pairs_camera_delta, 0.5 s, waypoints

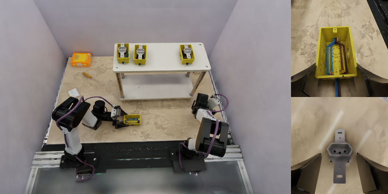R 368 107 1050, 55 5 83, 55 73 -41, 67. L -113 147 1012, 98 11 18, 0 86 -51, 60. Camera 983, 3 -50 -87

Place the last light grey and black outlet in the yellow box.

R: position x=+6 y=+0 z=+5 rotation rx=+0.7 ry=+1.5 rz=+0.3 grip=+1 | L: position x=+0 y=+0 z=+0 rotation rx=+0.1 ry=-0.1 rz=-0.1 grip=-40
